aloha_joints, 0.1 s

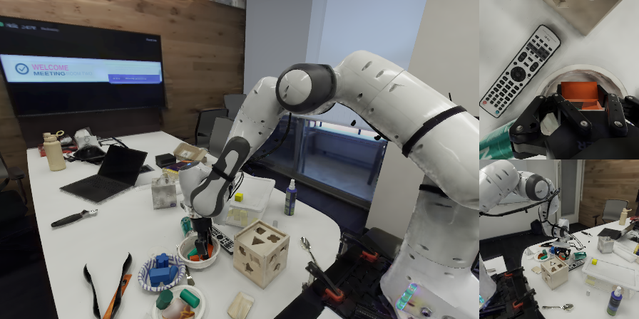R joints 11 59 8 -96 -20 144 -11, 570 189 47, -11 -12 -99, -68 73 -1, 60. Camera -15 572 669, 70 -63 -35, -66 -75 3
[0.190, 1.023, 0.144, -1.677, -0.357, 2.519, -0.187, 0.68]

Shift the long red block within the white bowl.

[0.194, 1.048, 0.142, -1.654, -0.357, 2.522, -0.186, 0.83]
